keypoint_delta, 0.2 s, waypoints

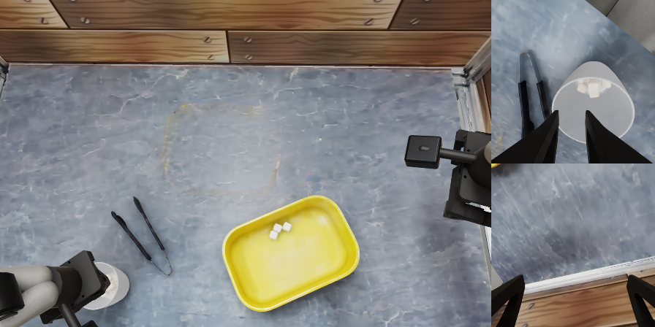R 315 570 157, 0 100 -1, 31 1 95, 89. L -272 654 13, 16 99 4, -84 15 -52, 23. Camera 777, -3 94 33, 100 3 0

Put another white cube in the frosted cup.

R500500500 L530481508483500506497501503
